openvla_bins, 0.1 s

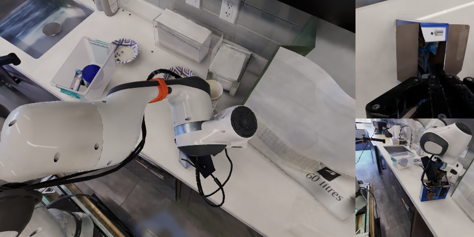R 68 75 859, -21 20 96, -61 -79 3, 5. Camera 949, 1 -45 -89

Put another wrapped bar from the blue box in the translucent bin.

127 128 128 136 122 131 17
